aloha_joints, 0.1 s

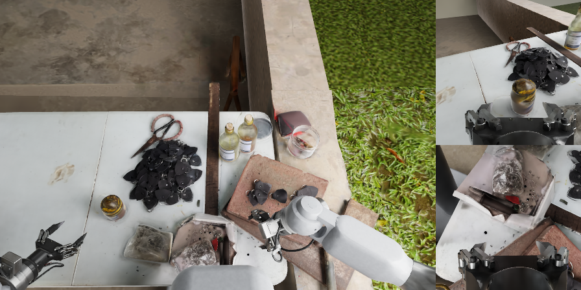R joints -124 -13 98 134 26 -28 -67, 292 -142 128, 7 35 -94, 91 36 20, 88. L joints 136 -50 -111 -124 -56 32 48, 302 437 181, 75 -32 -57, -39 -92 -1, 88. Camera 53 -35 1181, 48 1 -88, -1 -100 -1
[2.366, -0.874, -1.936, -2.161, -0.972, 0.565, 0.839, 1.00, -2.164, -0.222, 1.706, 2.341, 0.456, -0.494, -1.166, 1.00]

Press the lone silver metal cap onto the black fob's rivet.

[2.366, -0.874, -1.936, -2.161, -0.972, 0.565, 0.839, 1.00, -2.145, -0.418, 1.677, 2.374, 0.389, -0.475, -1.217, 1.00]
